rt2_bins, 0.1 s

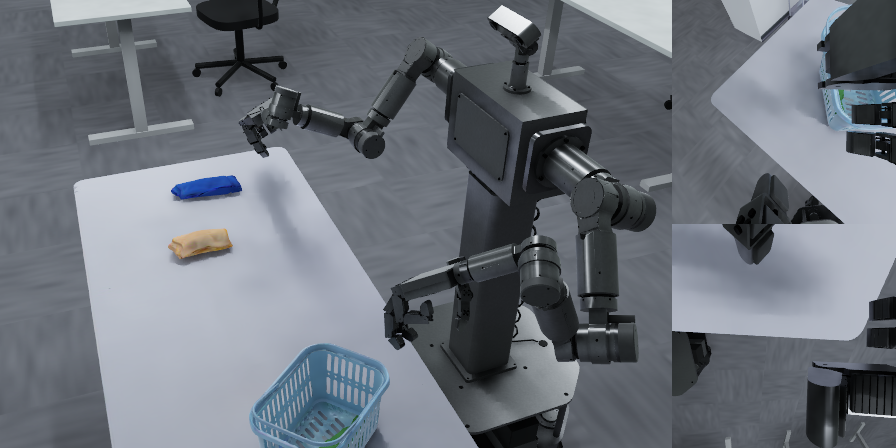R 435 -663 138, -20 10 -97, 52 85 -2, 118, tips -61 -31 152, -101 -166 146, -75 -185 143, -6 -90 64. L 420 434 256, -23 41 -88, 90 -26 -36, 81, tips -59 68 138, -75 157 130, -55 188 129, -11 105 32. Base. Camera 1008 1402 1276, -30 -77 -56, -93 36 0

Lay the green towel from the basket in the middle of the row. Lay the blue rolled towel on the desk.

0 128 128 128 128 128 128 10 128 128 128 128 128 128 128 128 128 128 128 128 128 128 128 128 128 128 91 128 128 128 128 128 128 128 128 128 128 128 128 132 128 128
